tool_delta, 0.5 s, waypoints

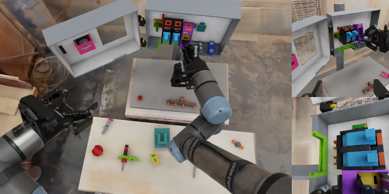R 126 661 448, -20 30 93, 6 -95 32, 23. L -191 555 211, 56 41 72, 79 0 -61, 80. Camera 1769, -3 94 35, 100 3 0

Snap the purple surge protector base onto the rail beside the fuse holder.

R496505509500500500477 L500500500500500500501
